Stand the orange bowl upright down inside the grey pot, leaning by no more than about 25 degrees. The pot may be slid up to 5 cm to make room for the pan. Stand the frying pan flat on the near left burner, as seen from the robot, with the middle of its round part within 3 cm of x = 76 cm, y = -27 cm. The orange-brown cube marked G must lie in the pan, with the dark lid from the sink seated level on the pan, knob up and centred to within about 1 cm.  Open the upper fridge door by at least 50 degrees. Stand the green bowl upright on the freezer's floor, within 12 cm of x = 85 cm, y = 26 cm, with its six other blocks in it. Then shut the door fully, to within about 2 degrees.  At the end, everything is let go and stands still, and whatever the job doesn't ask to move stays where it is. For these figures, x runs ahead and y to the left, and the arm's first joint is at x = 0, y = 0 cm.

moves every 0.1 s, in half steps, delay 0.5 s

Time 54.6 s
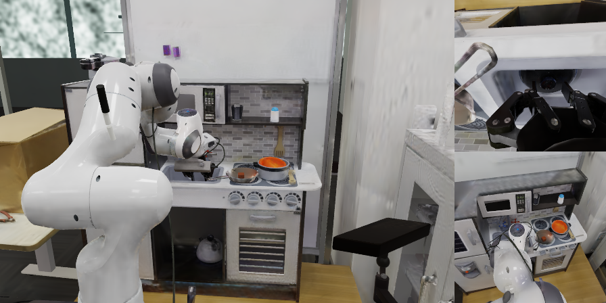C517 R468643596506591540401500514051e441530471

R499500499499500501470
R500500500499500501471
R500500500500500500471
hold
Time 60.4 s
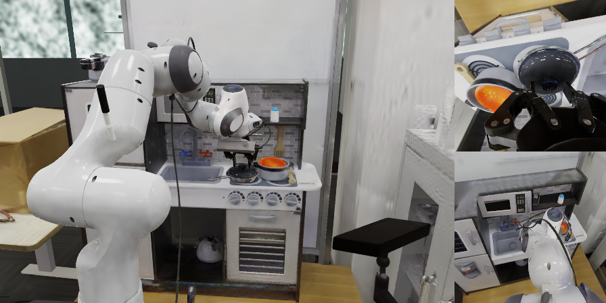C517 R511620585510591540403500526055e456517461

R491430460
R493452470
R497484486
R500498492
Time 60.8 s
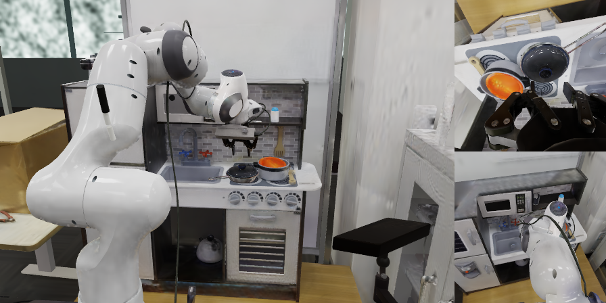C517 R509601579510591540403499525055e454508453

R500504497
hold
hold
hold
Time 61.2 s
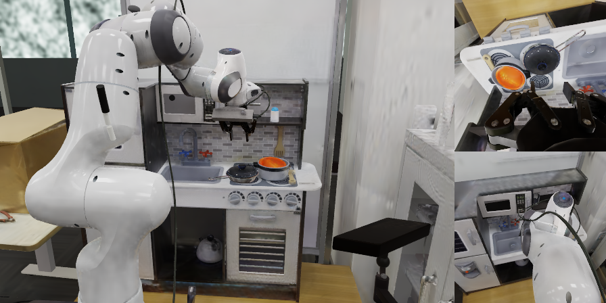C517 R508590573510591540403499525055e452501445

hold
hold
hold
hold
hold
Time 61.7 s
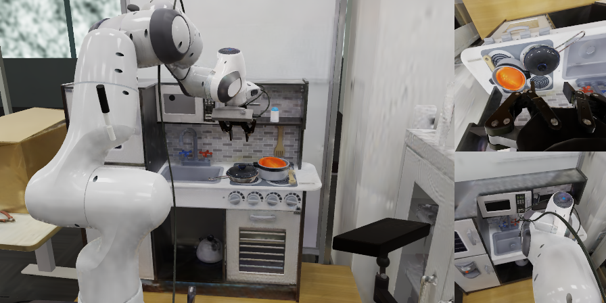C517 R508590573510591540403499526055e451501445

hold
hold
hold
hold
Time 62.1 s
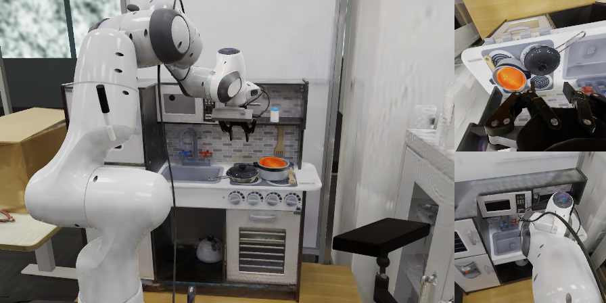C517 R508591573510591540403500526055e451501445

hold
hold
hold
hold
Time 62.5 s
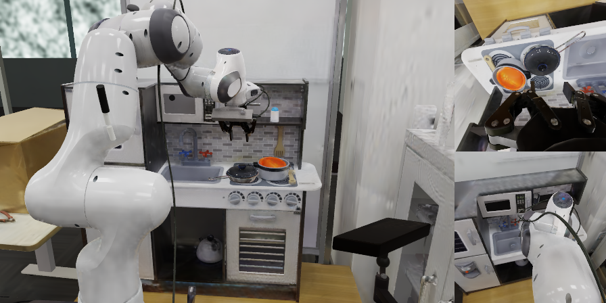C517 R508591573510591540403500526055e451501445

hold
hold
hold
hold
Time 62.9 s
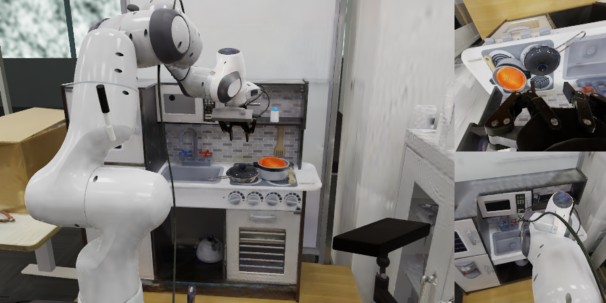C517 R508591573510591540403500526055e451501445

done
